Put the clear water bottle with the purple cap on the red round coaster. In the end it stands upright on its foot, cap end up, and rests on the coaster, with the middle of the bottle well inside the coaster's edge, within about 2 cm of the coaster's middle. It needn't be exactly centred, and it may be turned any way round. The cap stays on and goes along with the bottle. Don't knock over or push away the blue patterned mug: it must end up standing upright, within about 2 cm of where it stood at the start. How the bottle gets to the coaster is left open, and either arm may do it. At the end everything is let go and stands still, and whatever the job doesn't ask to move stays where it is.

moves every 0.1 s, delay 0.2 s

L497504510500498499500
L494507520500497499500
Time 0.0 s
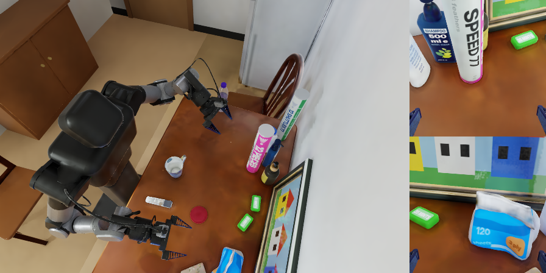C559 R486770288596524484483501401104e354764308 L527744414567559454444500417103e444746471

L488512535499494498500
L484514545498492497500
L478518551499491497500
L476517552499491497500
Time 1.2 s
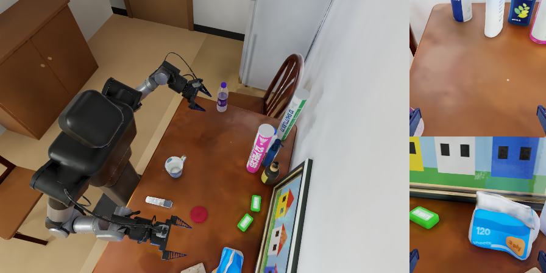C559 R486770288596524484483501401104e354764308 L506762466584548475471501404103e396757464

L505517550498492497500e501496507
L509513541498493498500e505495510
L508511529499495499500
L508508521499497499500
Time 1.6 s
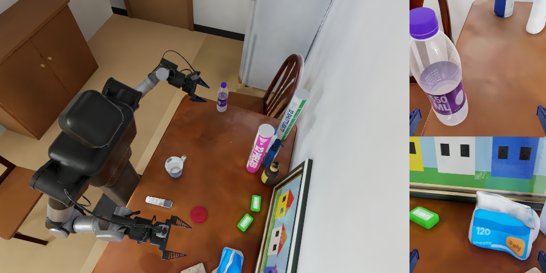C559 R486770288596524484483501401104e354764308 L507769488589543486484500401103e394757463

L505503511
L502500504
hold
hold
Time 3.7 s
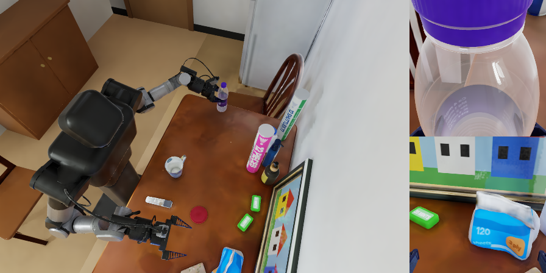C559 R486770288596524484483501401104e354764308 L533787496590542489488500401061e416757468

hold
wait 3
L500491498
L500481497
L498469485501504499490
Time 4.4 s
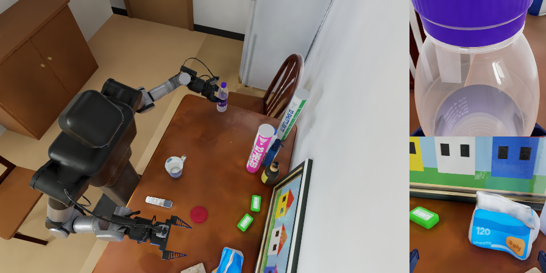C559 R486770288596524484483501401104e354764308 L533787496590543489488499401061e416757468

L495463475501507499490
L491472457501511499490
L489481443502514499490
L486493434500515500490
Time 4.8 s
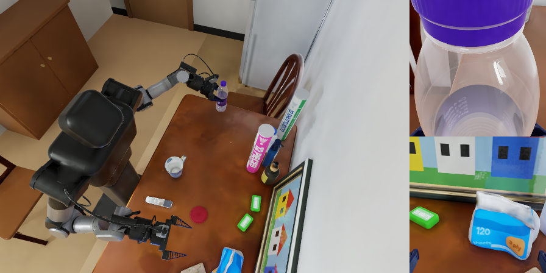C559 R486770288596524484483501401104e354764308 L531777488589543482481499402061e413756469

L486495433500515499490
L486498433500515499490
L486497433500516499490
L486497433500516499490
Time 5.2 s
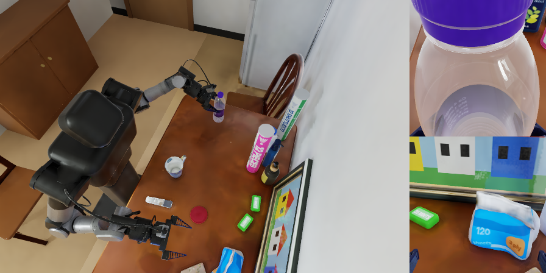C559 R486770288596524484483501401104e354764308 L525774462583543464461499408061e408758466

L486498434500515499490
L485498433500516500490
L485497433500516499490
L486497433500516499490
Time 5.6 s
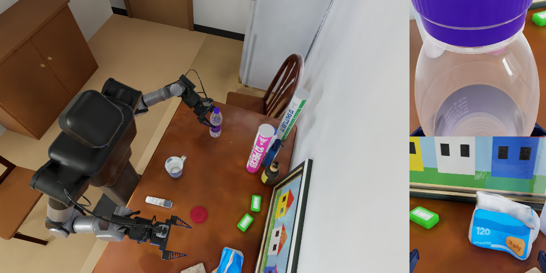C559 R486770288596524484483501401104e354764308 L519774434573543446441499419061e407760463

L486498432500516499490
L486496432500515499490
L485496432499515499490
L485496432499516499490
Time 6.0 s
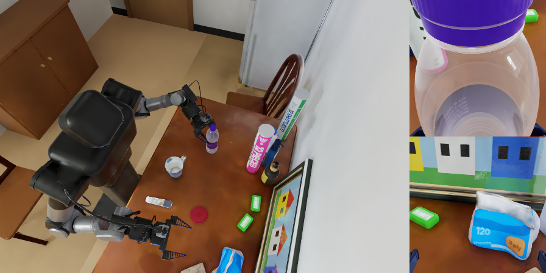C559 R486770288596524484483501401104e354764308 L513775407559543432425500434061e411763459

L485497432500516500490e526504490
L485497432500516500490e529503488
L485497433499516499490
L485498433499516499490
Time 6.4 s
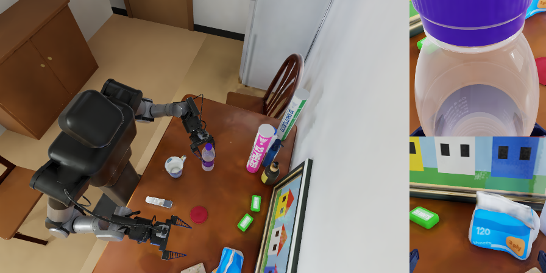C559 R486770288596524484483501401104e354764308 L507774380543543420412499453061e420765454

L485498433499516499490
L485497433500515500490
L485497434500515500490e537495473
L487497440499514500490e535492477
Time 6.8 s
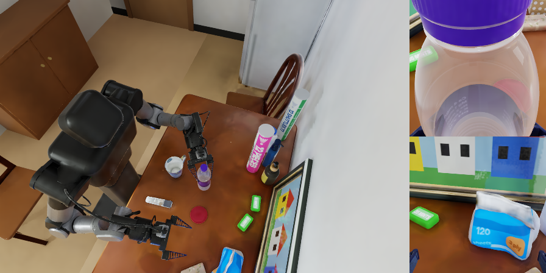C559 R486770288596524484483501401104e354764308 L500774353524543413404500473061e432766445

L489499448500512500490
L491504459500510499490
L492507465499508499490
L497512479500504500490
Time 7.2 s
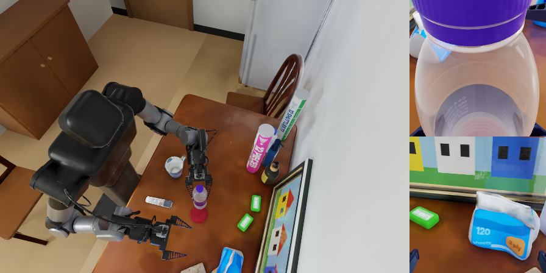C559 R486770288596524484483501401104e354764308 L495775330507543410400500492061e444764435

L498511487499502500490e510495502
L500506495e508495507
L500502499
L501497499
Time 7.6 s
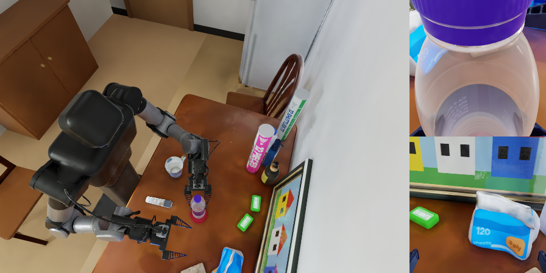C559 R486770288596524484483501401104e354764308 L493779322502542409400500498061e448762431

L501497499
L501497499
L501498499
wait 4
L500505500
L500511500
L499517501
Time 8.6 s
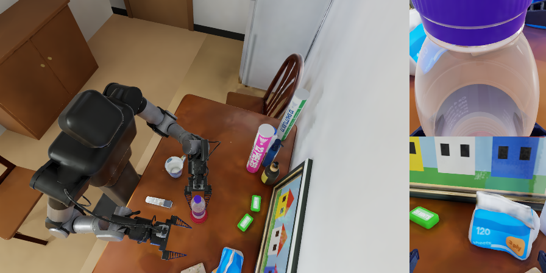C559 R486770288596524484483501401104e354764308 L493779322502542409400500498060e448762432

L498517501e503498507
L498515500e506496509
L499514501
L499509500
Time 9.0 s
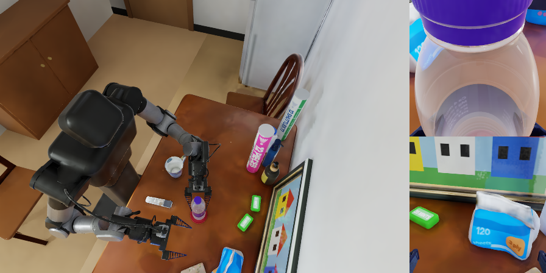C559 R486770288596524484483501401104e354764308 L493784322502541409400500498060e448762433

L499506501
L498504501501501501524
L498503500501501501524e504498503
L499504501501500500518
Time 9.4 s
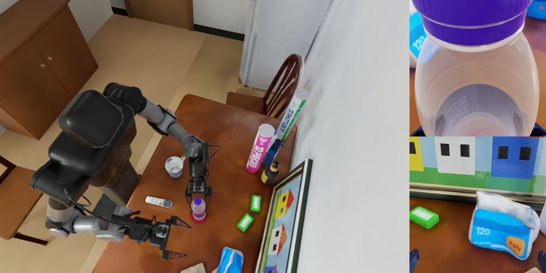C559 R486770288596524484483501401104e354764308 L493787322502542409400500498063e448761434

L499505502
L498505502
L499502501
L500502500
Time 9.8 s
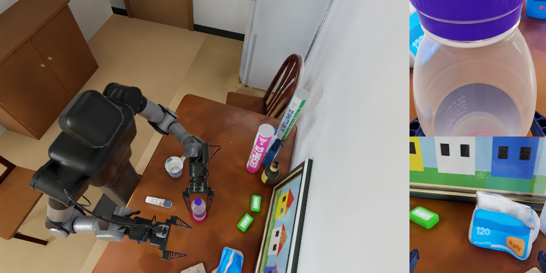C559 R486770288596524484483501401104e354764308 L493787322502542409400500498083e449761434

hold
hold
hold
hold
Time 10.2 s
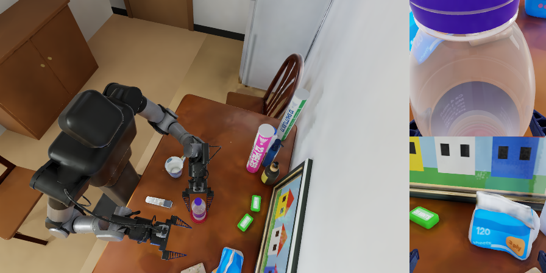C559 R486770288596524484483501401104e354764308 L493787322501542409400500498083e449761434

L500495507500500500520
L500491514500500500520
L500484526500500500512
L500479533
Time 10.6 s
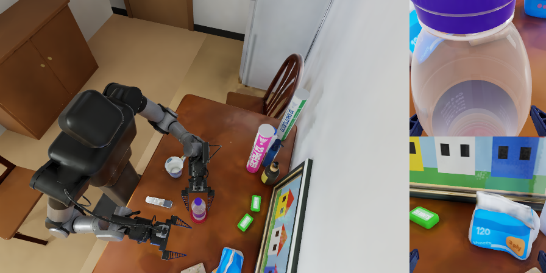C559 R486770288596524484483501401104e354764308 L493786324501543409400500499097e449761436

L501477534
L500478532
L500482527
L500486522
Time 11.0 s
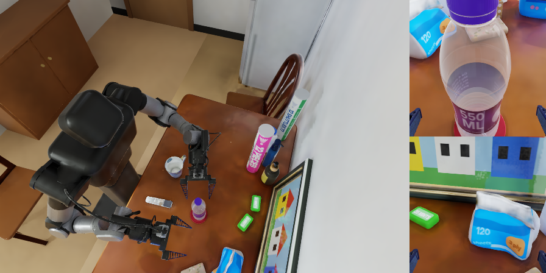C559 R486770288596524484483501401104e354764308 L493778336501543410400499499103e448759446

L500493511
L500498504
hold
hold
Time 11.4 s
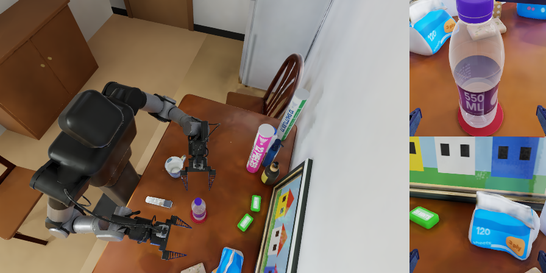C559 R486770288596524484483501401104e354764308 L493774343501542409400500498103e448757452

hold
hold
hold
hold
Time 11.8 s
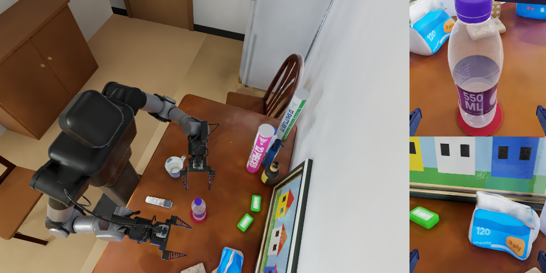C559 R486770288596524484483501401104e354764308 L493774343501542409400500499103e448757452

hold
hold
hold
hold
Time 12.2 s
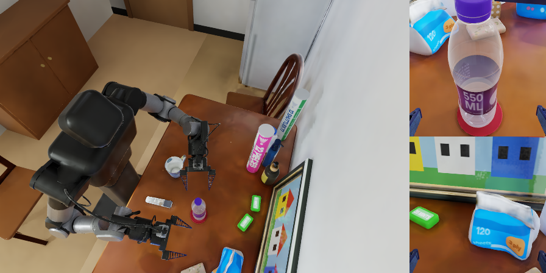C559 R486770288596524484483501401104e354764308 L493774344501542409400500499103e447757452

hold
hold
hold
hold
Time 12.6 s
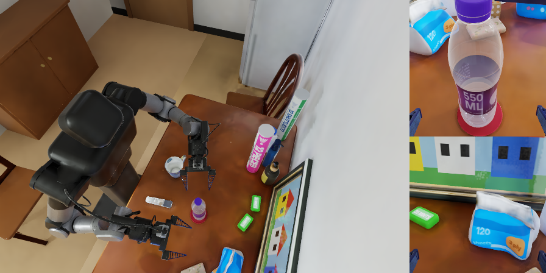C559 R486770288596524484483501401104e354764308 L493774344501543409400500499103e447757452

done
